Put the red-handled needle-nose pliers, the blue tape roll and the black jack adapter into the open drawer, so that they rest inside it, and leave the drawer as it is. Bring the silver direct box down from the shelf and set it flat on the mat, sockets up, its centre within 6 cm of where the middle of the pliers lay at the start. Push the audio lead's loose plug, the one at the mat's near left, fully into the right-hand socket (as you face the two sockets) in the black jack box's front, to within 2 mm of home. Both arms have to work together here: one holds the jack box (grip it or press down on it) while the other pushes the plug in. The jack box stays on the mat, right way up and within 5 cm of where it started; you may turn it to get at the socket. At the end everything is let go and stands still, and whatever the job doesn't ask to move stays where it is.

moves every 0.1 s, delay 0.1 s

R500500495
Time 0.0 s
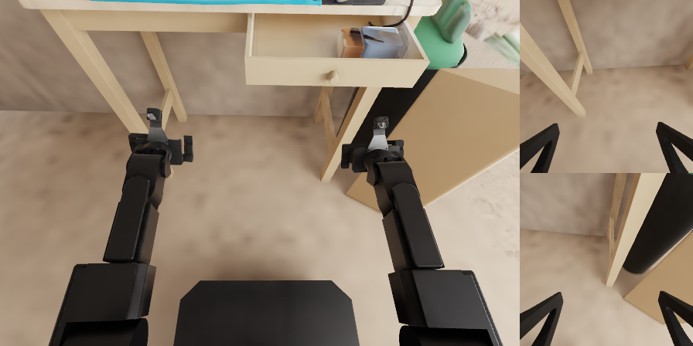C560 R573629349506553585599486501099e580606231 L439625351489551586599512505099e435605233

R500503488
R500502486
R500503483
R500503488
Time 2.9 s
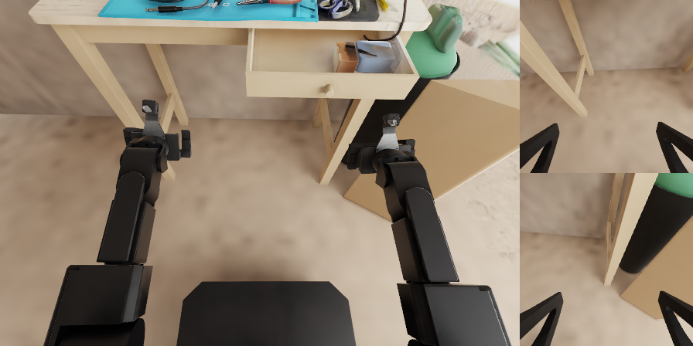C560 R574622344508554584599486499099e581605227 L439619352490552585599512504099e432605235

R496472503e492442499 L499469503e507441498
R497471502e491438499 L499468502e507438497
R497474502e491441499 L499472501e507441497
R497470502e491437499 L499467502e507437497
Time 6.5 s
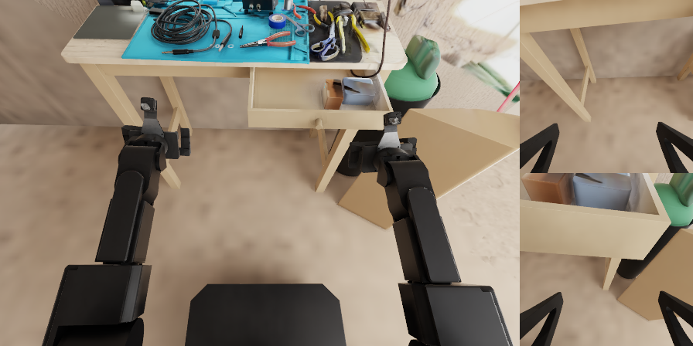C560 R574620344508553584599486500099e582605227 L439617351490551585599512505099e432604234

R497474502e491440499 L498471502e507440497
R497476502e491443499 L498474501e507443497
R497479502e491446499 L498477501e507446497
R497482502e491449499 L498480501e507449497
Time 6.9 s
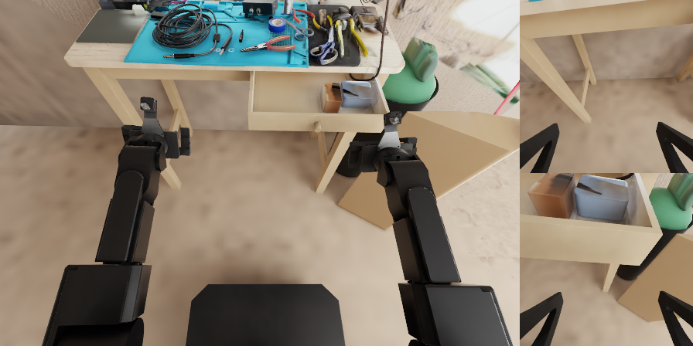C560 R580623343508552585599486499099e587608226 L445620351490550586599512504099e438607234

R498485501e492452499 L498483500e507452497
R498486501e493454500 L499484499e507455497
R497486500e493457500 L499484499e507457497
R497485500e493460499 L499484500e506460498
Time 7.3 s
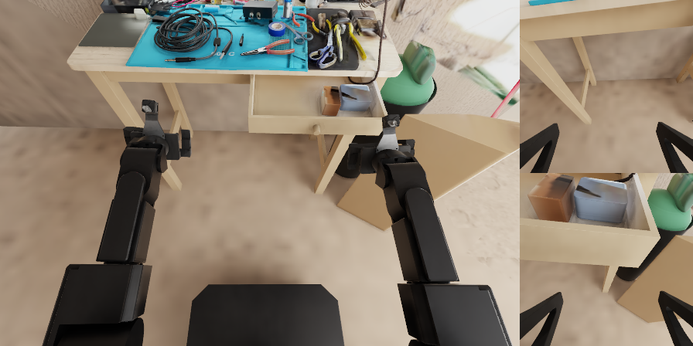C560 R574625343508552585599486500099e581607225 L438622350490550586599512504099e432607232

R497484500e493463499 L500483500e506463498
R499484500e494466499 L501484499e506466498
R500484500e496468499 L502483500e506469498
R500483500e497471500 L502483500e505472499
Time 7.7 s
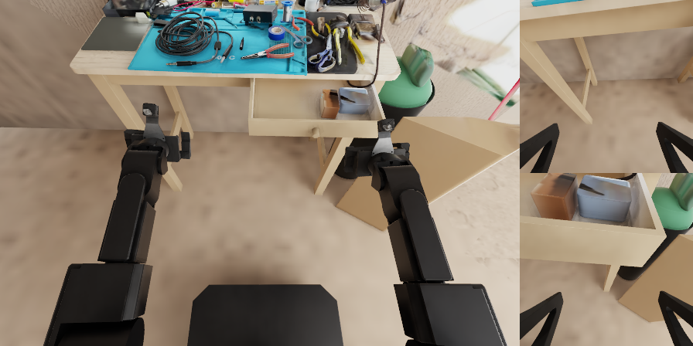C560 R578629344506553585599487501099e585608227 L442625351489550586599513505099e438607233

R500483500e498474500 L501483500e503474499
R500483500e498477500 L500483500e502477499
R500483500e499480500 L500484500e501480499
R500484500e499483500 L500485500e501483499
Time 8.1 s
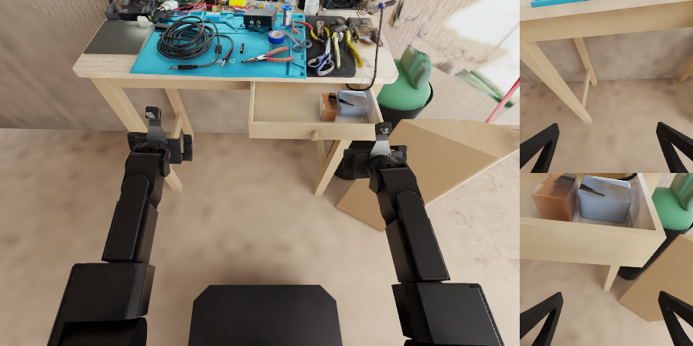C560 R574626346507553584599486500099e580604229 L439622354490551586599513504099e434603236

R500487500e499486500 L500487500e501486500
R500490500e499489500 L500490500e501489499
R500493500 L501493500
R500495501 L500495501
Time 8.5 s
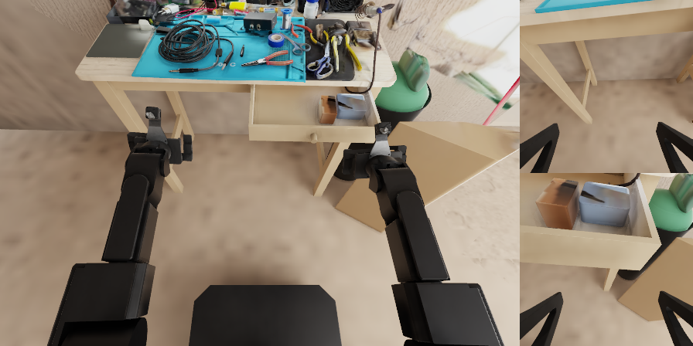C561 R571631342506554584599486501099e578608225 L436627349489551585599512505099e432607231

R500497501 L501496501
R500497501 L501497501
R500497501 L500497501
R500497501 L501497501
R500497501 L500498500
R501498500 L500498500
R500498500 L500498500
R501498500 L500498500
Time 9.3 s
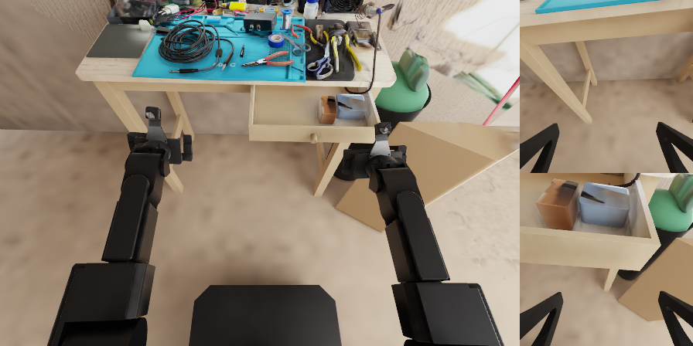C561 R571631342506553584599486501099e578608225 L436627349489551585599512505099e432608231

hold
L500498500
hold
R498488493498494502500 L492488494498502499462
R495477486495488504500 L484479489496504499462
R495457478493482504500 L467462483496506500476
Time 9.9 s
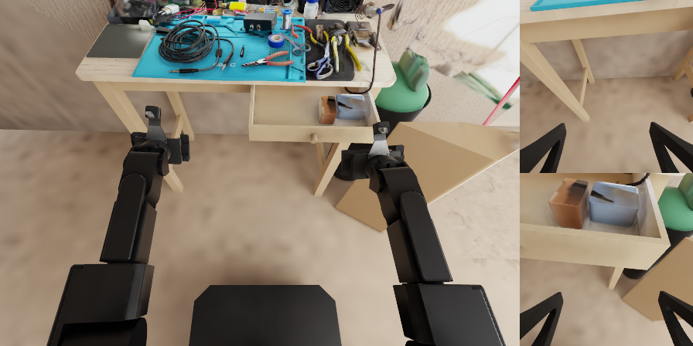C561 R567629339495558581599491512099e582607224 L437624347495554584600509501064e428606230

R492444474492477504500 L454454478494507501500
R479440477494477500470 L449447477495507503500
R469445481494478497470 L455448478495508502500
R452451487494479497482 L456451478495508501500
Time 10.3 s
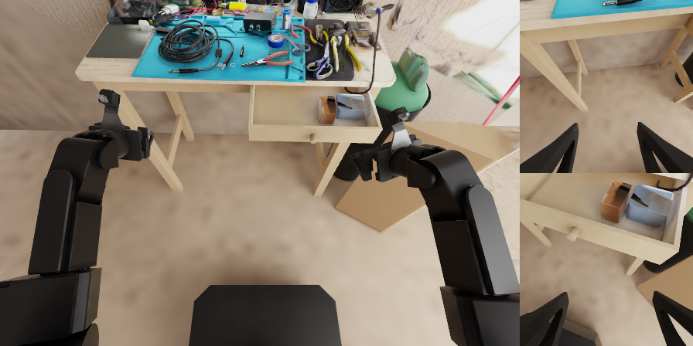C561 R560612327470571564591500542068e593603226 L422608338507564577599505487059e413600226

R447452493496480494500 L455452478494507502500
R442456492496480495500 L454453477493507502500
R442458491496480495500e503485557 L456452478494508502500
R439459490495480496500e528461574 L461460482495505503500
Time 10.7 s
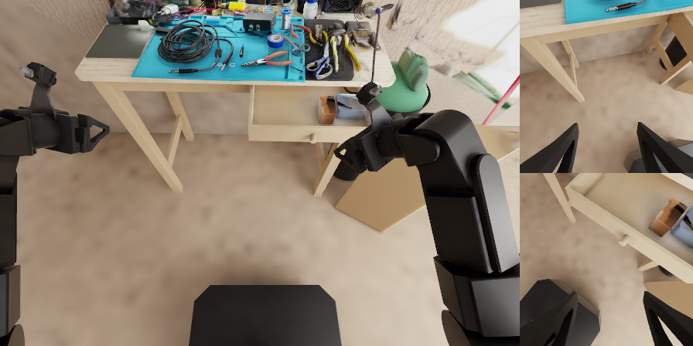C561 R538597322461579546577501564068e596597244 L408591328519571568596500474059e396588223

R445461489495479492500 L467468486495503502500e458455490
R463469490496482489500 L483484492497502500500e468463491
R467476492497485492500e514440566 L486498495497500505500
R481489493499491496500 L498504498
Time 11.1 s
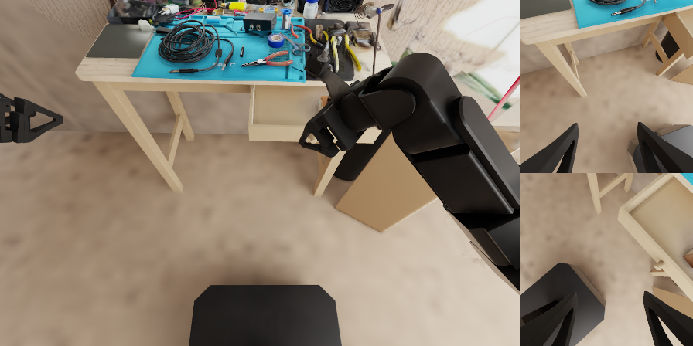C561 R519584318458586530560502580068e604580269 L399581324519573566596501471059e384577220

R497497498501497497500 L501506499e496494499
R504502499 L500504499e496494499
R503502500 L499504498
R503501500 L497500500
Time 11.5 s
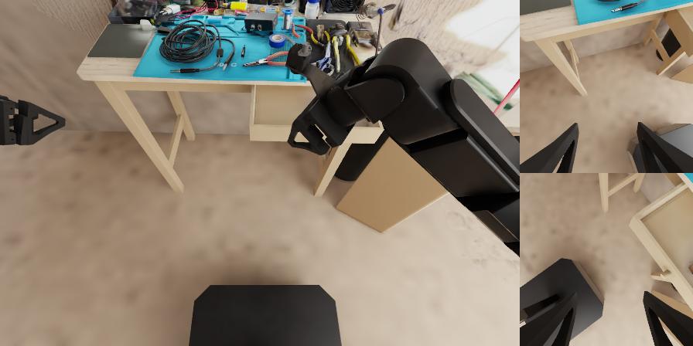C561 R517582318458586529557500582068e604575276 L401583324520573565596500471059e383576220

R503501500 L498498500
R503501500 L498499500
L498499500
hold
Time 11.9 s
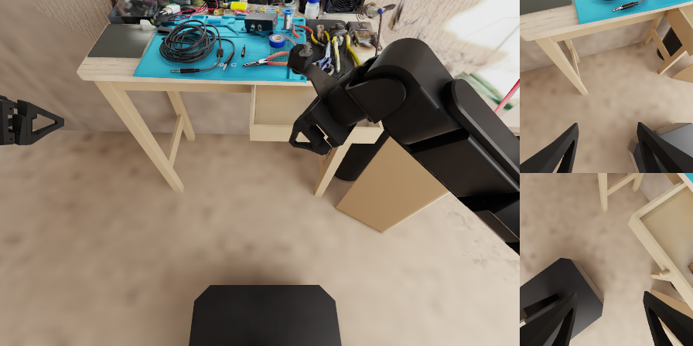C561 R518583318458586530557500582068e605574276 L400583324519573565596501471059e383575220

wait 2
B505498501
B509496501
B514494501
B517493501
B519492501
B519491501
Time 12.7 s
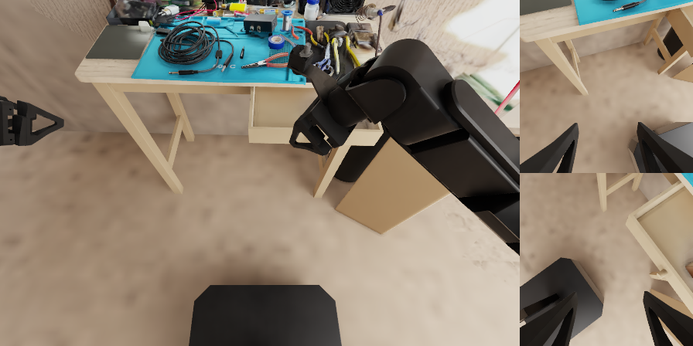C560 R516585321459586530558500582068e603576279 L398585328519574565596501471059e381577223

B519491501
B519491501
B519491502
B519491502
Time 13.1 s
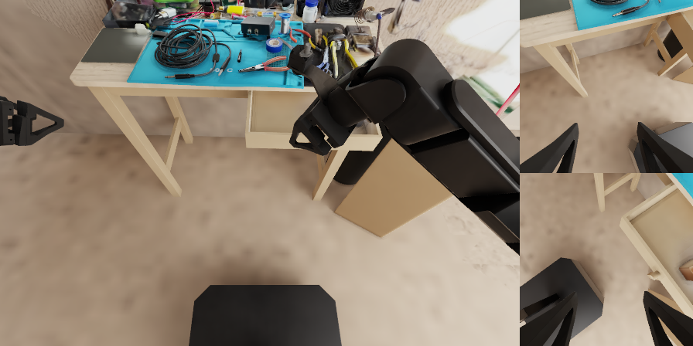C560 R522585320459586530558500582068e608576278 L403585327519574565596501471059e386577222

B519491502
B519491502
B519491501
B519492501
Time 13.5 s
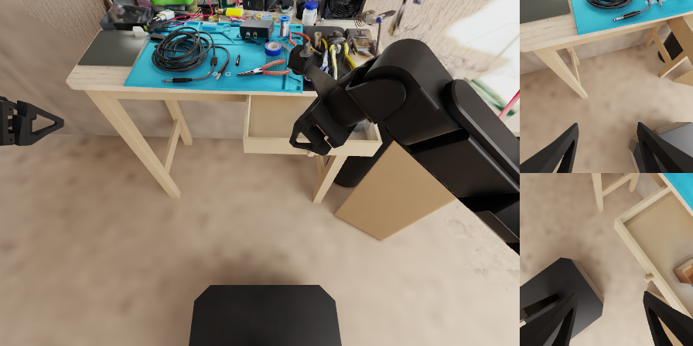C559 R520582321459586530558500581068e607574278 L402582329520574564595501470059e384574225

B518492501
B518492501
B518491502
B519491502
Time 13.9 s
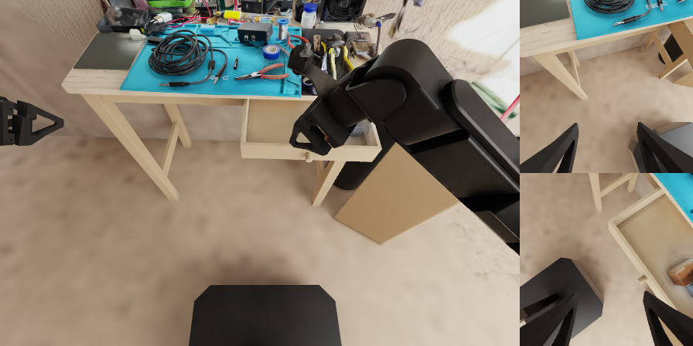C559 R523579318459586530558500582068e609571276 L404579325519574565596501470059e387571221

B519491502
B519491501
B519491501
B519491502
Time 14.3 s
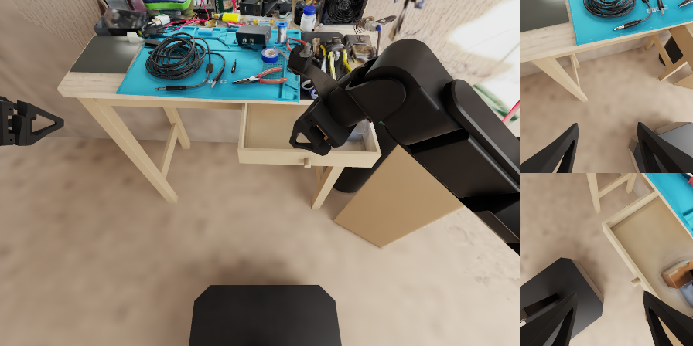C560 R520582320459586530559500581068e606573277 L402582328520574564595501470059e383574224

B519491502
B519491502
B519491502
B519491501
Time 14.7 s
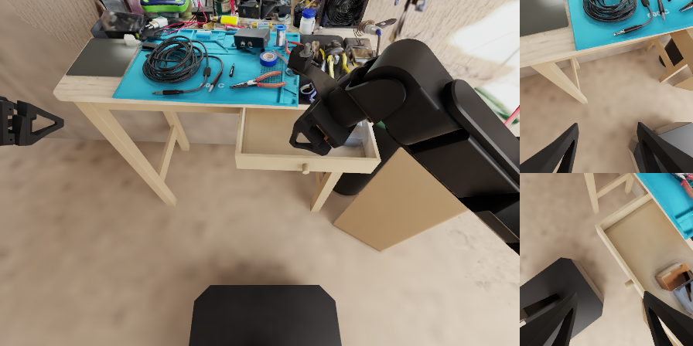C560 R518582323459586530558500582068e604573280 L399582329519574565596501471059e382574225

B518492501
B518492501
B518492502
B519491502
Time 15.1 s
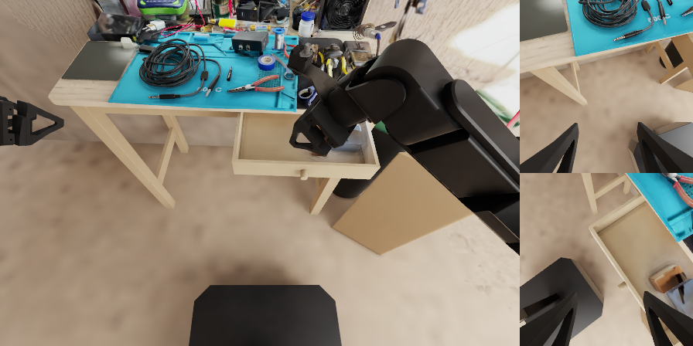C560 R521580316459586530558500581068e608571273 L403580324520574564595501470059e385572219

B519491502
B519491502
B519491501
B519491501
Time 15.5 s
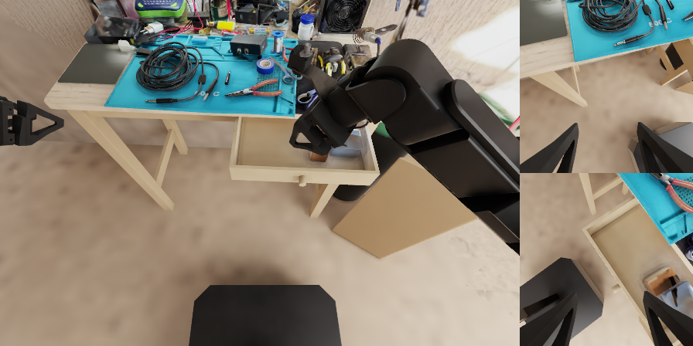C560 R519582316459586530558500581068e605574273 L400582324520574564595501470059e382574219

B519491501
B519491502
B519491502
B519491502
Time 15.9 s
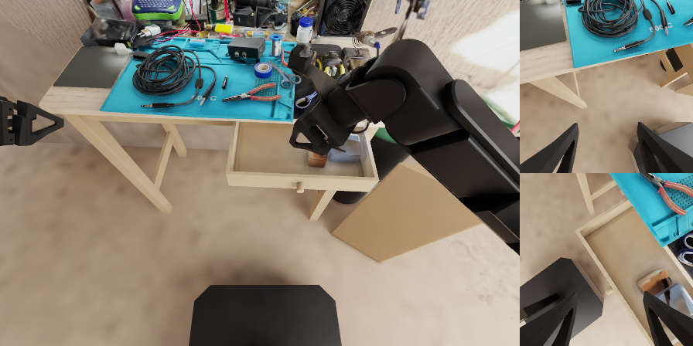C560 R521581319458586529557500582068e608572278 L403581326519574565596501471059e386572221

B519491502
B518491501
B518491501
B518492502
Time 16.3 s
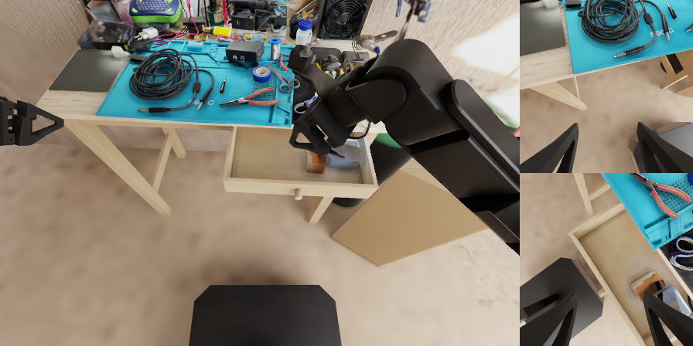C560 R522578321459586530559500581068e608570278 L404578330520574564595501469059e385570225

B519492502
B519492502
B519491502
B519491501
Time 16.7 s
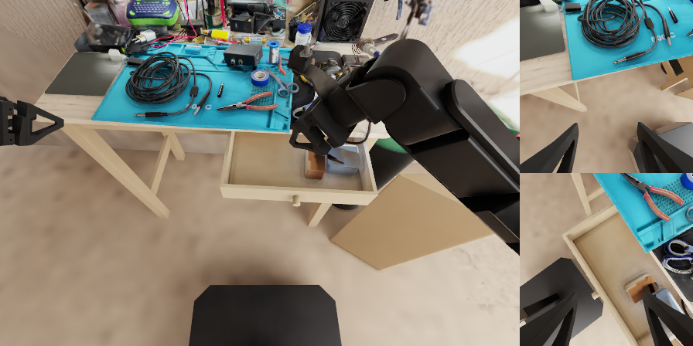C560 R519582321459586530558500582068e606574278 L401582328519574565596501471059e383574223

B519491501
B519491501
B519491501
B519491502
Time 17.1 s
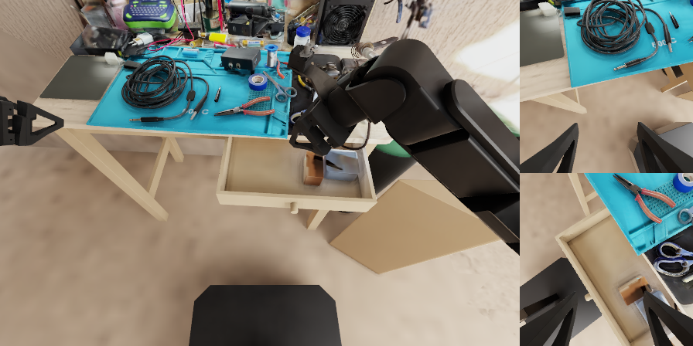C560 R520581319459586530558500582068e606572277 L401581326520574565595501470059e384572222

B519491502
B518491502
B518491502
B518491502
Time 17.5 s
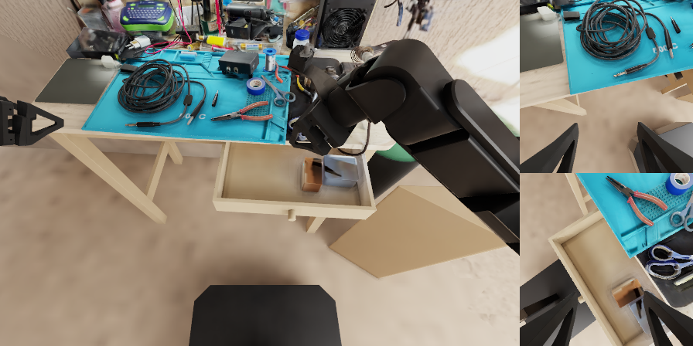C560 R522581322459586530558500582068e609572279 L404581329520574565595501470059e386572224

B519491501
B519491501
B519491501
B519492502
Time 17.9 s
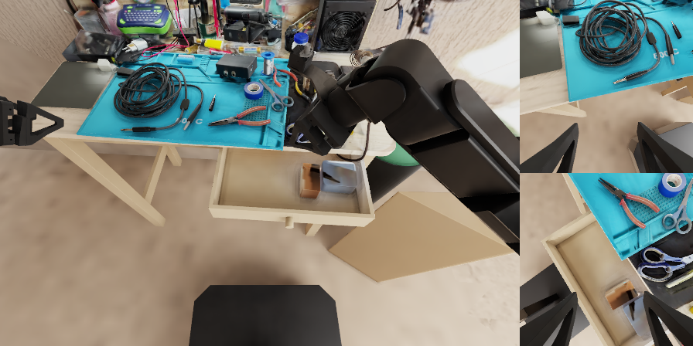C561 R521583320459586530558500582068e608575278 L403583327520574565596501470059e385575222

B519492502
B519492502
B519491501
B519491501
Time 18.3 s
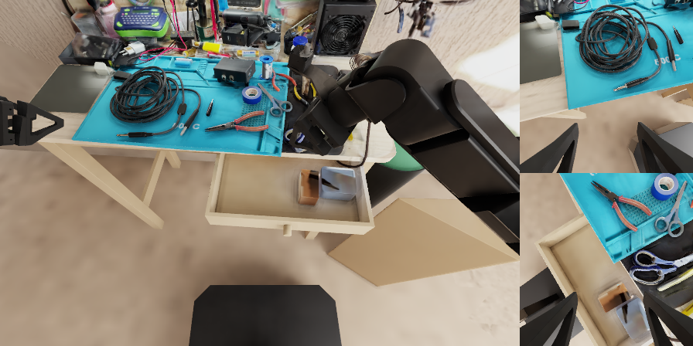C560 R522581320459586530558500581068e609573277 L404581327520574564595501470059e386573223

B518491501
B518491502
B518491502
B519491502
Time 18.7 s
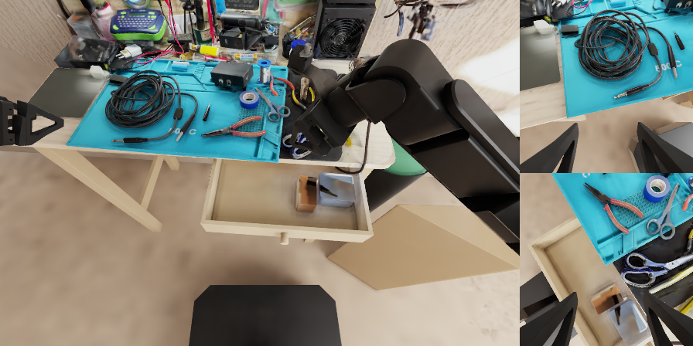C560 R519581320459586530558500581068e606572277 L401581327520574564595501470059e383573223

B519491502
B519491501
B519491501
B519491501
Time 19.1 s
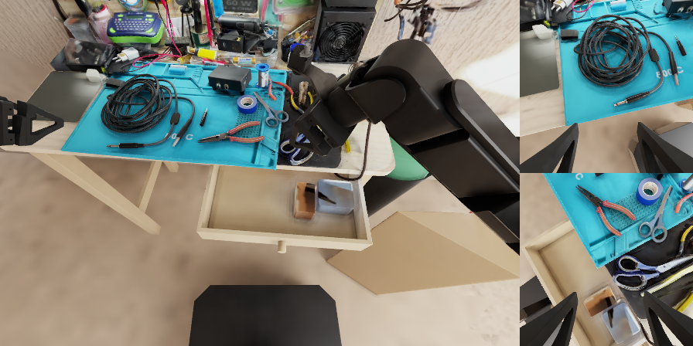C560 R521582321458586529557500582068e607574279 L402582328519574565596501471059e385574223

B519491502
B519491502
B519491502
B518492502
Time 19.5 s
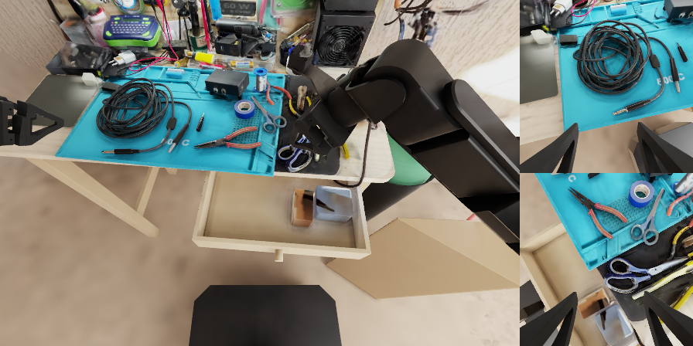C560 R518581320459586530558500582068e604573278 L400581326519574565596501471059e382573222

B514494501
B509495500
B505497500
hold
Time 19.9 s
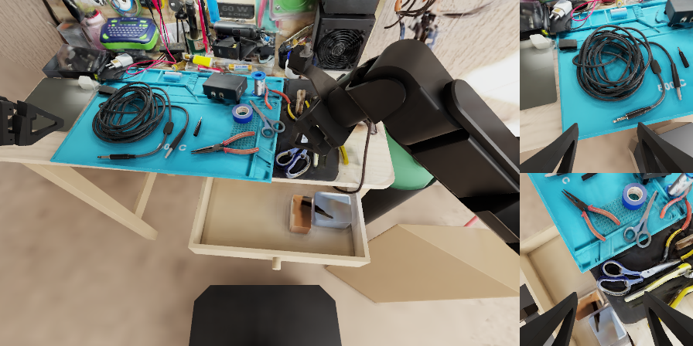C560 R519583318458586529558500582068e606574276 L401583324519574565596501471059e383574220

hold
hold
R488504504499493498489
R476509507499487496489
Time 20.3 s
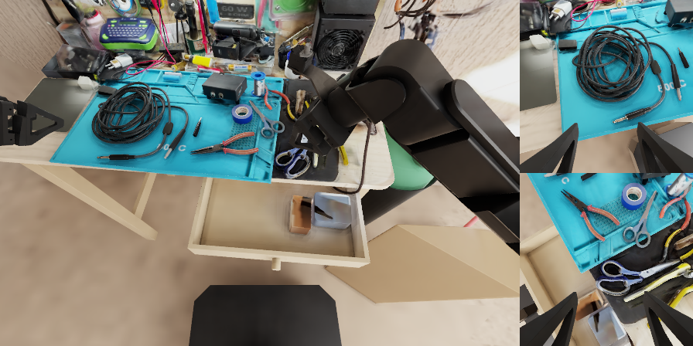C560 R518584317459587528554499584064e604572279 L401583324519574565596501471059e383574220

R460515515498481494494e475475541
R448517519497475493500e465466551
R451521524498474489500
R449524524497476490500
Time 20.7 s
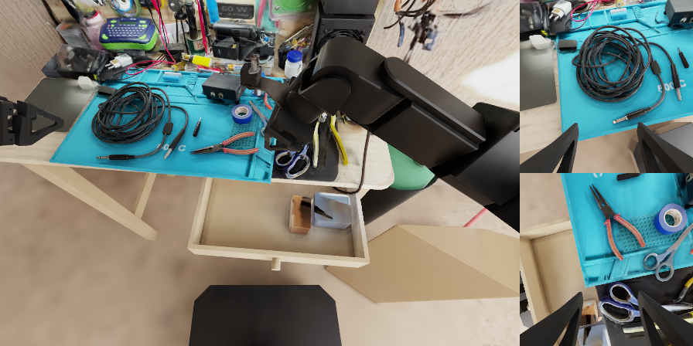C560 R501590322461591512521496598057e592563292 L401583324519574565596501471059e383574220

R448526522497476490500e439463543
R448524523497476490500e433455541
R462518525499481489500
R468515521498487492500
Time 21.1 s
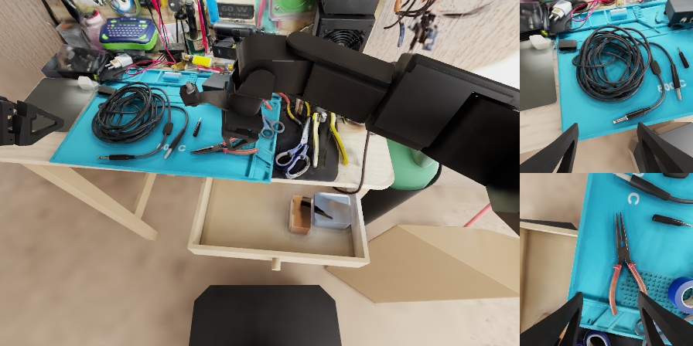C560 R480599328471596497483498599057e571552305 L401583324519574565596501471059e383574220

R485510512498495496500
R497504509e490489504
R502498505e501490503
R504497506
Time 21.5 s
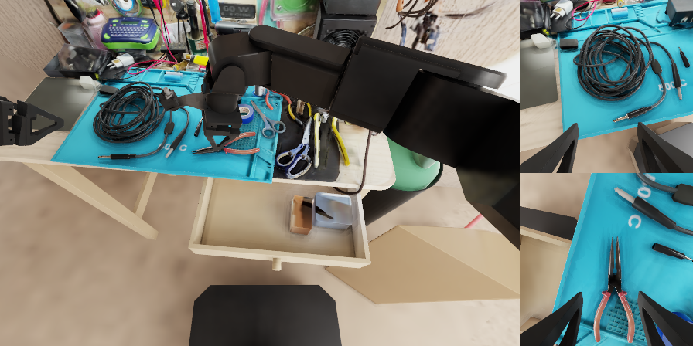C560 R475602329474596493477501597057e560548309 L401583324519574565596501471059e383574220

R502497504
R501498503
R501497503
R501497502
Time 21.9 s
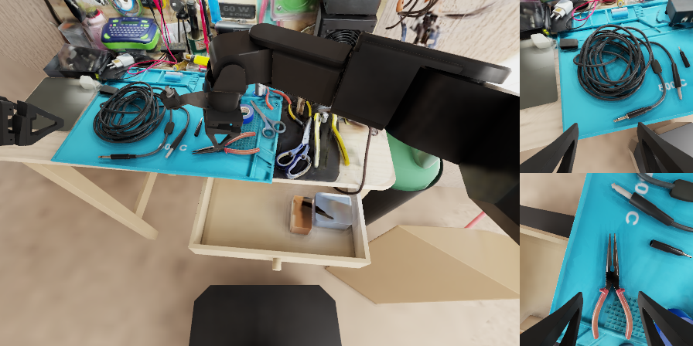C560 R476602330474596493478501597057e560547309 L401583324519574565596501471059e383574220

R500498501
hold
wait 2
R500511500
R501523501
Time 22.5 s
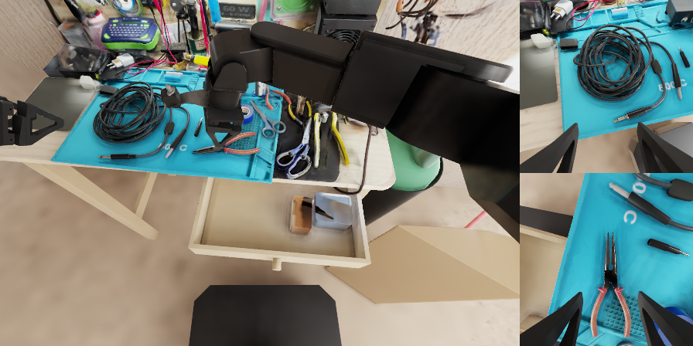C560 R475602330473596493478501598057e561547309 L401583324519574565596501471059e383574220

R502531501
R501535496499501499500
R499528494
R496518493
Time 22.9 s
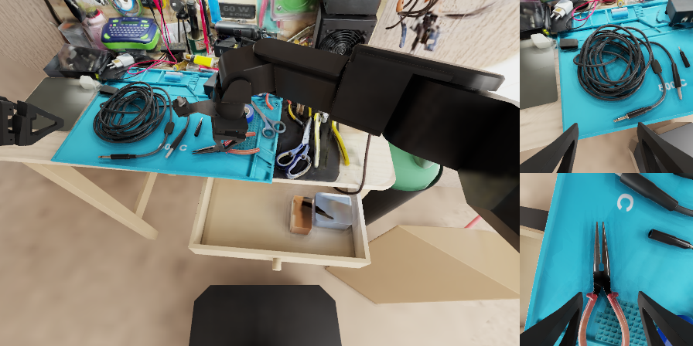C560 R478612332474596495480500598057e560549308 L401583324519574565596501471059e383574220

R495508495
R495505494
R496504494
R496504494
